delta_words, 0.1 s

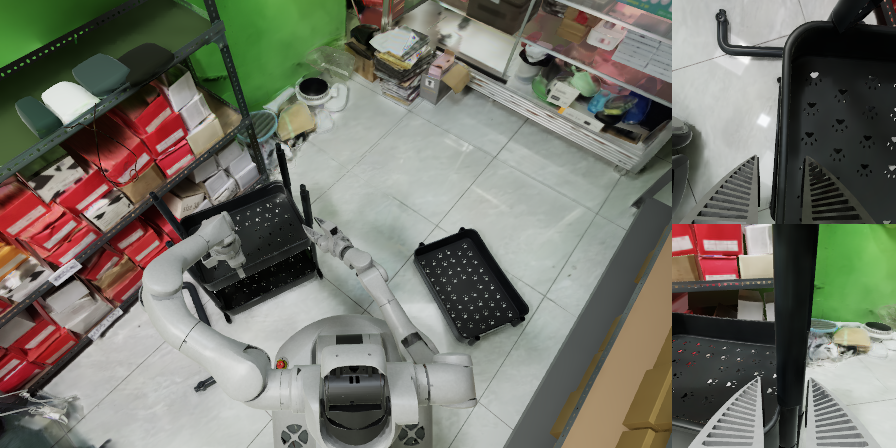R -133 1315 801, -58 37 72, 78 0 63, 48. L -404 1354 626, -4 100 3, -49 -5 87, 46. Camera 1786, -2 85 52, 100 3 0

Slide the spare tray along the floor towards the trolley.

R right 51 down 17 near 35 tipnear 2 ccw 1 tipright 1 open 2 L left 3 up 27 away 1 tipaway 0 open 2
